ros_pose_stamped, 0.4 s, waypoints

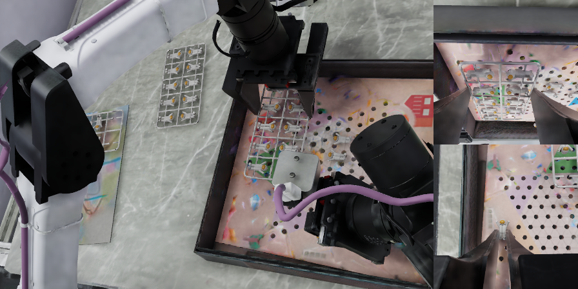R 186 -16 45, 2 84 -54, 100 -4 -3, 10. L 363 73 50, 1 0 -100, -5 -100 0, 76. Camera 2 -200 718, 36 44 -82, 21 -90 -39
right_pose: {position: {x: 0.1864, y: -0.0163, z: 0.0448}, orientation: {x: -0.636, y: -0.604, z: -0.338, w: 0.341}}
right_gripper: {position: 0.0104}
left_pose: {position: {x: 0.3632, y: 0.0728, z: 0.0502}, orientation: {x: -1.000, y: 0.024, z: -0.005, w: 0.000}}
left_gripper: {position: 0.0762}

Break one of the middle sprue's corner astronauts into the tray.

right_pose: {position: {x: 0.1948, y: -0.0103, z: 0.0338}, orientation: {x: -0.635, y: -0.600, z: -0.356, w: 0.332}}
right_gripper: {position: 0.0000}
left_pose: {position: {x: 0.3573, y: 0.0716, z: 0.0504}, orientation: {x: -1.000, y: 0.024, z: 0.008, w: -0.005}}
left_gripper: {position: 0.0357}
